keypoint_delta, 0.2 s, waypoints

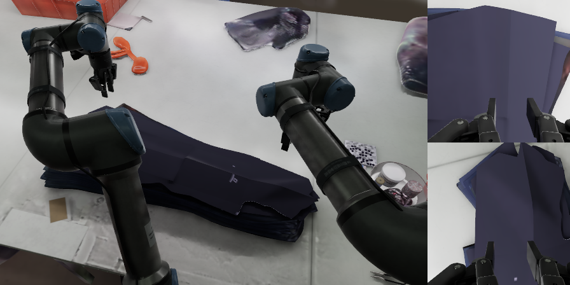R 236 767 598, -6 98 -19, -45 -20 -87, 37. L -400 777 855, -5 99 -16, 32 17 93, 35. Camera 1007, 0 79 62, 100 0 0

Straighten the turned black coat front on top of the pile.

R489465466504499519508511525 L486467458501500507498500499
